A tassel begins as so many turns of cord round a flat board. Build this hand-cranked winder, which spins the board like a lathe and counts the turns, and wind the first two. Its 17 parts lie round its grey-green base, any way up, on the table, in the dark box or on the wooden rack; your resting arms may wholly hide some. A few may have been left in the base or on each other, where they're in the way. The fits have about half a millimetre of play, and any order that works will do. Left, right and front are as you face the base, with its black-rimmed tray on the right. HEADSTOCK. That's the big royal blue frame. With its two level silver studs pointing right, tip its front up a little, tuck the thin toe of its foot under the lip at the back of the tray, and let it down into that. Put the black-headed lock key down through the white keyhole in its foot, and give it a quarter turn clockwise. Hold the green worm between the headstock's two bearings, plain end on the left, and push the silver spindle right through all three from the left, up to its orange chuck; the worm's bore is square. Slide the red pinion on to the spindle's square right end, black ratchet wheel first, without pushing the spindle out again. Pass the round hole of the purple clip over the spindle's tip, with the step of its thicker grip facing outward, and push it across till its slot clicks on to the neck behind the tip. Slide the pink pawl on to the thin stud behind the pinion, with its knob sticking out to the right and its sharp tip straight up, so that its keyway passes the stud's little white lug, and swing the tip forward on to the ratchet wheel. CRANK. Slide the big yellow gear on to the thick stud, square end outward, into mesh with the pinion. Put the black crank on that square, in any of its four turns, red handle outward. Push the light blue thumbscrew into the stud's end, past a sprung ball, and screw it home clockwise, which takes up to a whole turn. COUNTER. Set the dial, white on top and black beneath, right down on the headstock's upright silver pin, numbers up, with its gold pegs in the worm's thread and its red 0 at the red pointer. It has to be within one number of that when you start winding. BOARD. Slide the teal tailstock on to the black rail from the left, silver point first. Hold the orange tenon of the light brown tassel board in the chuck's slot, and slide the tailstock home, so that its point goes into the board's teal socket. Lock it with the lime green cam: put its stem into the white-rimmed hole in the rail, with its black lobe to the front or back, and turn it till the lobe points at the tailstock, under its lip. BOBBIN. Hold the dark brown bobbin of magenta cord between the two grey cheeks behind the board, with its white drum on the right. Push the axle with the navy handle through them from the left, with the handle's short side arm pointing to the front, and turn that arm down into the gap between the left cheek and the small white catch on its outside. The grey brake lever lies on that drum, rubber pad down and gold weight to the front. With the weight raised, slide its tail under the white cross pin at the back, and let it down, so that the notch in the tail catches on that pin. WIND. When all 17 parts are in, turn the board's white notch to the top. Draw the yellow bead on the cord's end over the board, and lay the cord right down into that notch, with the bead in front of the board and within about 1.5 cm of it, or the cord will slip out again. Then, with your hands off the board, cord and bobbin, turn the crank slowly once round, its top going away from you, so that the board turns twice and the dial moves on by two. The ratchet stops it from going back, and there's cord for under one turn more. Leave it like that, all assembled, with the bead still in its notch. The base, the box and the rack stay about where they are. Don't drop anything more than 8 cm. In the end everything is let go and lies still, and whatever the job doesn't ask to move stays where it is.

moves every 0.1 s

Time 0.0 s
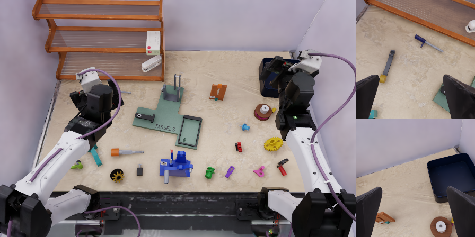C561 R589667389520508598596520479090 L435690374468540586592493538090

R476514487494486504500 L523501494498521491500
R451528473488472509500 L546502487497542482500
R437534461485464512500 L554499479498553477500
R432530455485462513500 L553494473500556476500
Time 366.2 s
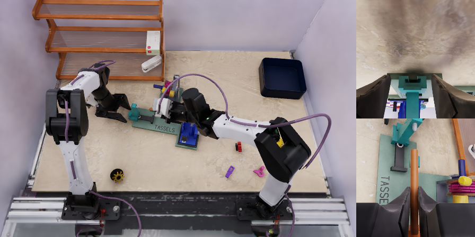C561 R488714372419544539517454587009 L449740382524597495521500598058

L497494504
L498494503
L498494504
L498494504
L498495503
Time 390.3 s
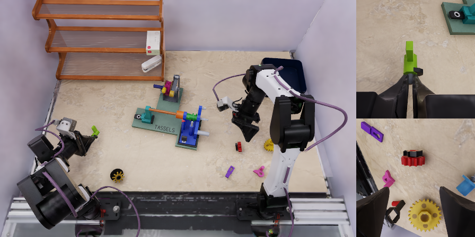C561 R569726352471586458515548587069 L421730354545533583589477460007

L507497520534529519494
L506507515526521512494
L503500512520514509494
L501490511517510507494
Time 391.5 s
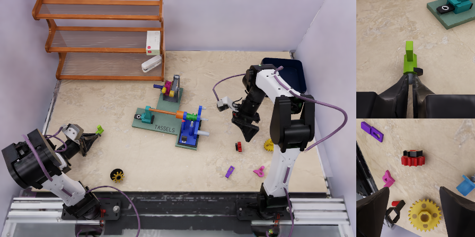C561 R569726352471586458515548587069 L423733358560519578579500439007

L499497502
L499499501
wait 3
L499506501
L499510501500499500494
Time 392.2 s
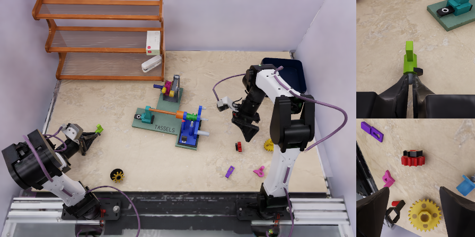C561 R569726352471586458515548587069 L423732358560518578579502439007

L499513501
L500516500
L501512499
L502511498
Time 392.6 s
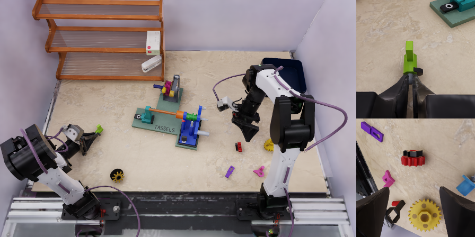C561 R569726352471586458515548587069 L422735359560517578579504439007

L503512496498499498494
L505515495496499497494
L506514494495499497494
L506511494496500497494
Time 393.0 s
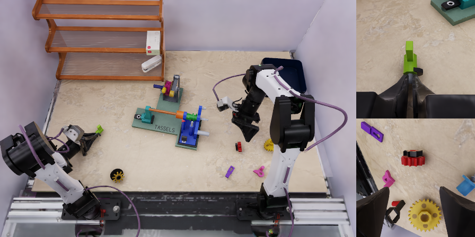C561 R569726352471586458515548587069 L422736360560517578579504439007

L505509494496499497494
L504509494496499497494
L504509494496499497494
L505509493496499497494
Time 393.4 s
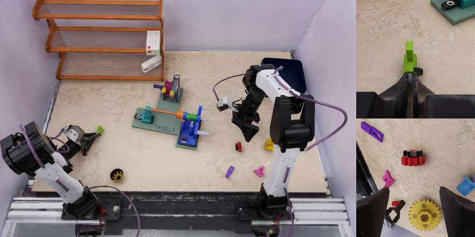C561 R569726352471586458515548587069 L422737359560517578579503439007

L504508494496499498494
L503505495497499498494
L500502498
L500502499
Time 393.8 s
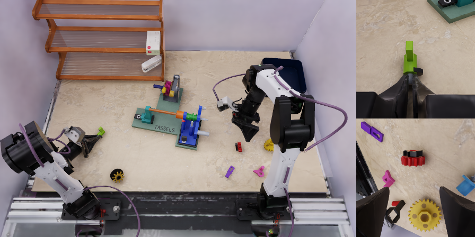C561 R569726352471586458515548587069 L423738358560517578579501439007

hold
hold
hold
hold
L499501500500500501524
